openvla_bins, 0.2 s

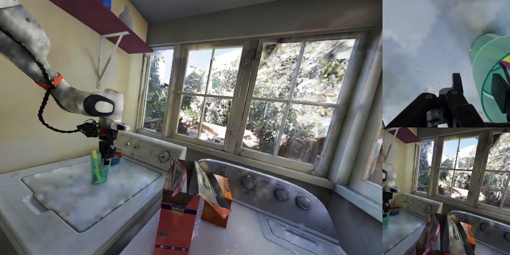R -431 168 543, -19 98 8, -82 -21 53, 35. Camera 418, 17 -98 -8

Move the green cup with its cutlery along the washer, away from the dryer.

128 128 128 127 129 128 1
